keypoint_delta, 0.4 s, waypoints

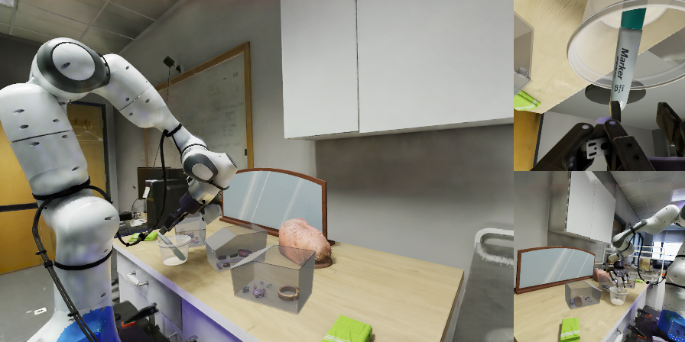R -331 234 883, -71 69 9, -13 0 -99, 40. Camera 352, 0 4 100, 100 3 0

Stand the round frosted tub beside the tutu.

R533435506543539477525521499
